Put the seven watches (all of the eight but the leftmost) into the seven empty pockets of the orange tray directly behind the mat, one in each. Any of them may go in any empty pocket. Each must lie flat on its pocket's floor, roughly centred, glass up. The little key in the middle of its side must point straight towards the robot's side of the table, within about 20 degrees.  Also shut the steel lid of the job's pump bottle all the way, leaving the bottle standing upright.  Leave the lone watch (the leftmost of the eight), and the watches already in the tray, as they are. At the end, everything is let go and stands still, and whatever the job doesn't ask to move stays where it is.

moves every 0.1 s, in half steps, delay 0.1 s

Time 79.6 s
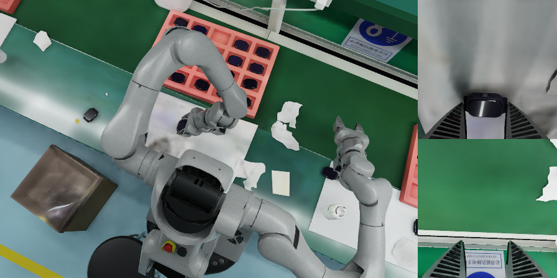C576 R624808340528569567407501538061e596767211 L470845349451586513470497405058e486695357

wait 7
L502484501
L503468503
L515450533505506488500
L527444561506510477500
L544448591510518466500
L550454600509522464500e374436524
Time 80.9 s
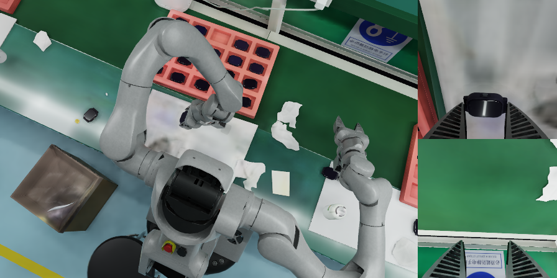C576 R624808340528569567407501538061e596767211 L478834363470593523459509409058e471686360

L543464590504524470500e382454517
L539470579503524474500
L528478564502522481500
L521484553503522484500
L519488549503522487500e444482490
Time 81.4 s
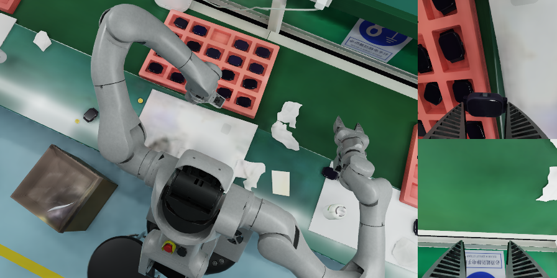C576 R624808340528569567407501538061e596767211 L488828381493595530443521420058e449679364

L523488547502524488500e456478484
L534484556503530490500
L533488561503532490500
L538490573506542489500
L544488585509548492500
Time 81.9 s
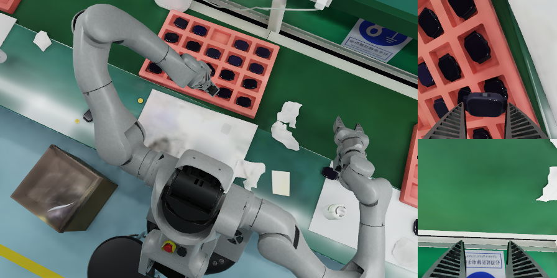C576 R624808340528569567407501538061e596767211 L495827397512594533425530441058e439676362

L546492592511554499500
L544498601513560503500e499520514
L539508607517562511500e510534526
L528520608519560518500
L523526610521558528500
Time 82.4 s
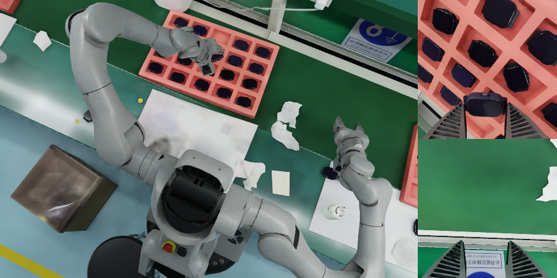C576 R624808340528569567407501538061e596767211 L507827426526590536404528498058e443681365

L524528613526556534500e570550529
L524528603527550533500e561556527
L507534592525538533500
L506524562517526527500
L508514540513518519500
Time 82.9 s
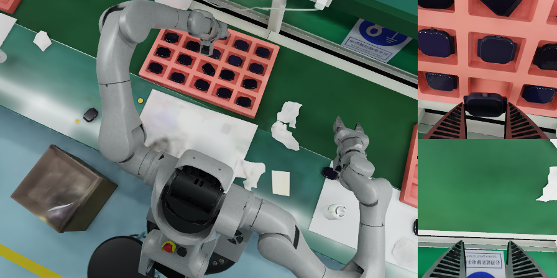C576 R624808340528569567407501538061e596767211 L511832449518587546406501535058e456690369

L503508521508508509500e501520508
L499504507e487512510
L490504502
L493502502
L495500503
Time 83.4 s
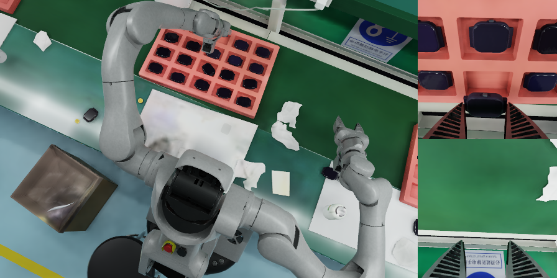C576 R624808340528569567407501538061e596767211 L512833450517586548407498537058e458692370

L495500503
hold
hold
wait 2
L498512499
L498524499500496500500
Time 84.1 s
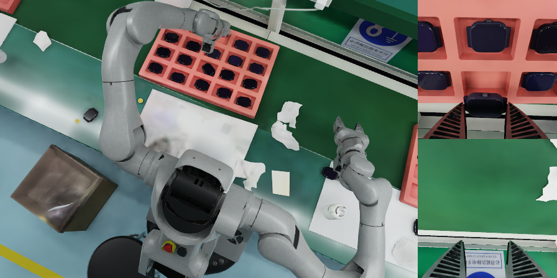C576 R624808340528569567407501538061e596767211 L511834450517586548407497537058e458694371

L498532499
L501536498500496500500e493532515
L501532498e489532514
L494532501
L497520500
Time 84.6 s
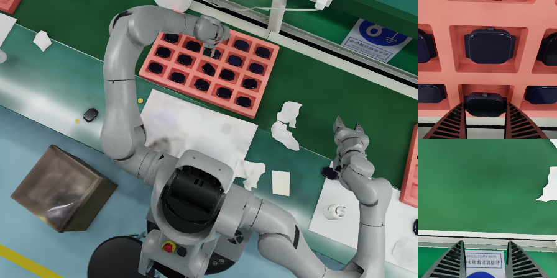C576 R624808340528569567407501538061e596767211 L510842450515586548406497535058e458699373

L503510500
L504502501501500498514
L504500501501500498505
L503498503
hold
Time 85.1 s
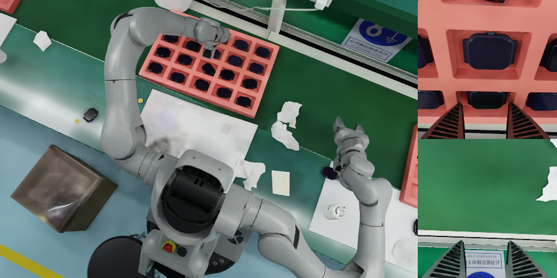C576 R624808340528569567407501538061e596767211 L511843450515586548406497535063e458700373

hold
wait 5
L500486500
L500470500
L480450489
L458438478
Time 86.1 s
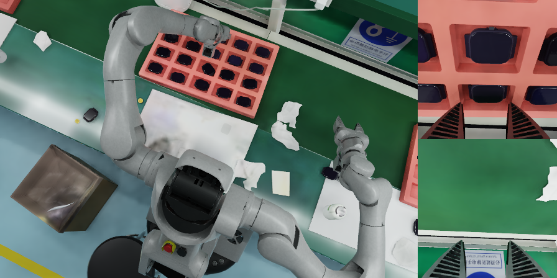C576 R624808340528569567407501538061e596767211 L510838449516586548406497535063e454697372

L442438473499500502517e416448485
L435444469500500500517e402456484
L446462474498498499510
L466472485
L485484493
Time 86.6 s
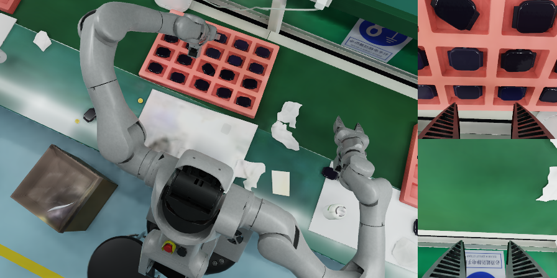C576 R624808340528569567407501538061e596767211 L497827443515586548406497535078e440688369

L493494496e478502498
L497498500e484506500
L495502496
L497502497
hold
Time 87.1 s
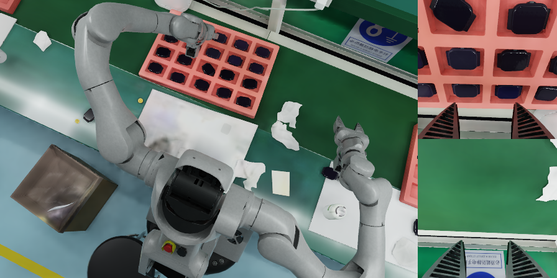C576 R624808340528569567407501538061e596767211 L496827443515586548406497535078e437687369

hold
hold
hold
hold
hold
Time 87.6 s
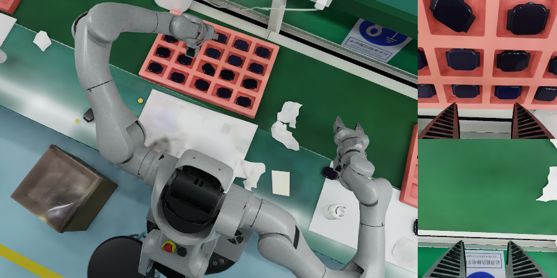C576 R624808340528569567407501538061e596767211 L496827442515586548406497535078e437687369

hold
hold
hold
hold
hold
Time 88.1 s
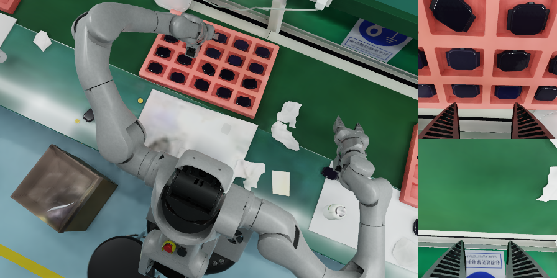C576 R624808340528569567407501538061e596767211 L496826442515586548406497535078e437687369

done
